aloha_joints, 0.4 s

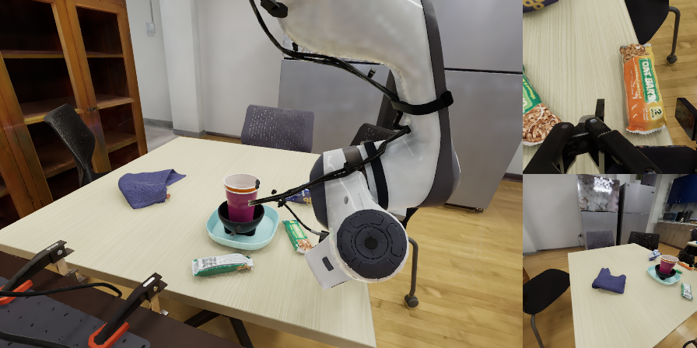R joints -44 50 -3 -110 123 141 22, 499 -410 49, 77 -6 -64, -8 -100 0, 69. Camera 1 -341 440, 86 27 -43, 32 -95 4
[-0.760, 0.864, -0.053, -1.923, 2.142, 2.466, 0.380, 0.79]

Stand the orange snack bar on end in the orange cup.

[-0.725, 0.896, -0.038, -1.850, 2.219, 2.538, 0.398, 0.80]
